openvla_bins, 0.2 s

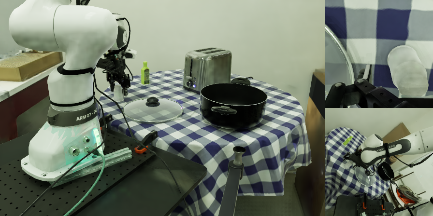R -194 -62 1270, 0 92 39, -69 -28 67, 83. Camera 471, 0 -92 -39

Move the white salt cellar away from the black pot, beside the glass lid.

128 110 121 128 128 128 254
